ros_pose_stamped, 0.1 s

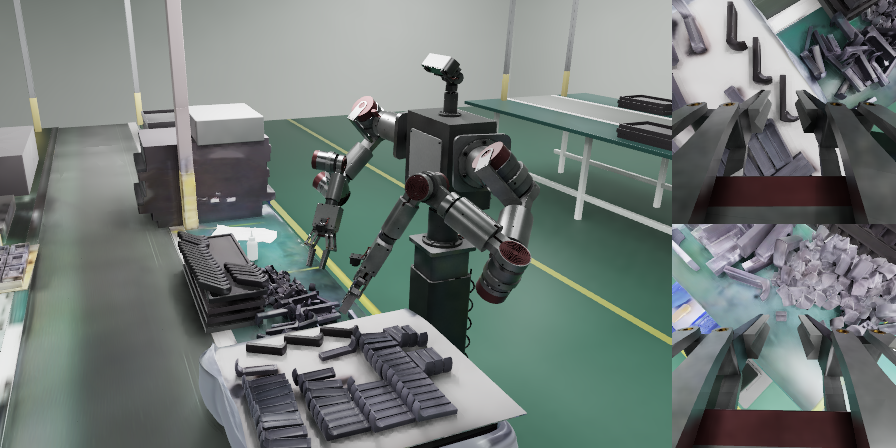R 370 -72 77, 39 38 -84, 69 -72 0, 35. L 450 419 186, 40 -24 -88, -51 -86 0, 31. Camera 930 1680 888, -32 -88 -34, -94 34 0
right_pose: {position: {x: 0.3703, y: -0.0717, z: 0.0768}, orientation: {x: -0.890, y: -0.358, z: -0.262, w: 0.107}}
right_gripper: {position: 0.0349}
left_pose: {position: {x: 0.4499, y: 0.4186, z: 0.1860}, orientation: {x: 0.936, y: -0.258, z: 0.232, w: 0.066}}
left_gripper: {position: 0.0305}

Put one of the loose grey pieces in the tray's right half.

right_pose: {position: {x: 0.3706, y: -0.0726, z: 0.0778}, orientation: {x: -0.894, y: -0.347, z: -0.264, w: 0.104}}
right_gripper: {position: 0.0336}
left_pose: {position: {x: 0.4496, y: 0.4189, z: 0.1867}, orientation: {x: 0.936, y: -0.255, z: 0.232, w: 0.065}}
left_gripper: {position: 0.0325}
